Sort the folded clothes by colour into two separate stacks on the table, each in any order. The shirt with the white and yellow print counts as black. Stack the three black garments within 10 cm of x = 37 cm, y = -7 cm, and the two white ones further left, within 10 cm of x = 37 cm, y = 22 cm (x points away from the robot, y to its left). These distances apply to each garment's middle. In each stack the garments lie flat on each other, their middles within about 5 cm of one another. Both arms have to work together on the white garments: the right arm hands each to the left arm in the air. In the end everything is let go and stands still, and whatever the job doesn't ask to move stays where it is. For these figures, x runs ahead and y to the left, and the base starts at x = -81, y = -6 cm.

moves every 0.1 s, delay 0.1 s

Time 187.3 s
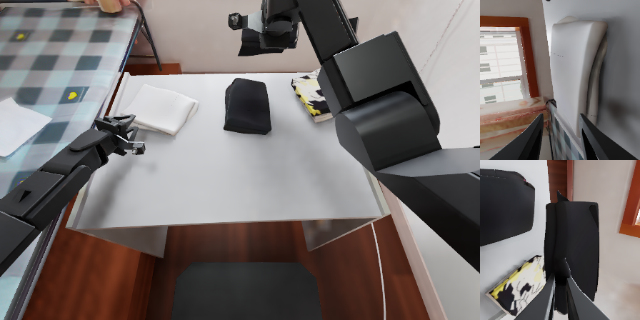C560 R514582393500575566503434575011e558562303 L416624356532534589488594469039e386575245

R466518482
R474526473e494521488
R484533467e503529482
R492532468500497497490
R500527473
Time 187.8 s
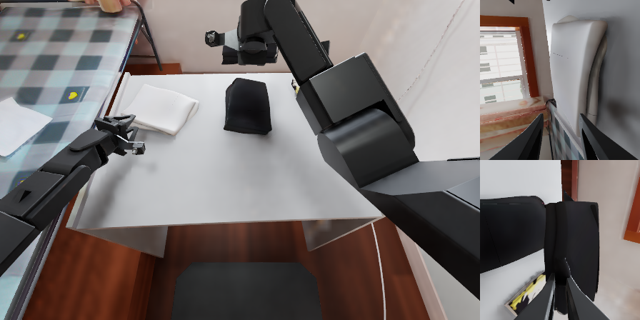C560 R503590384499576564502436576011e553568299 L416624356532534589488594469039e386575245

R499526474
R495527474
R496530474
R497533476e512517484
R497536477e513515485
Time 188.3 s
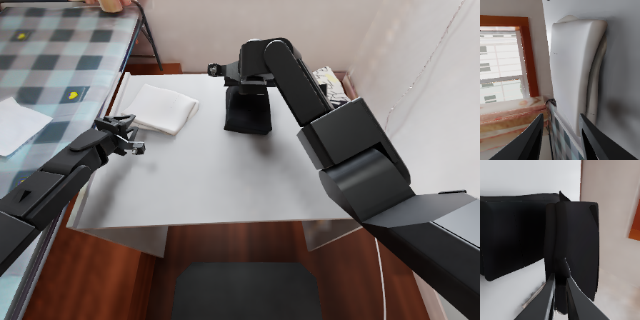C560 R503602374500575566503434575011e556580290 L416624356532534589488594469039e386575245

R499536480
R497534483
R498538483
R498539485
R498540486497499498490
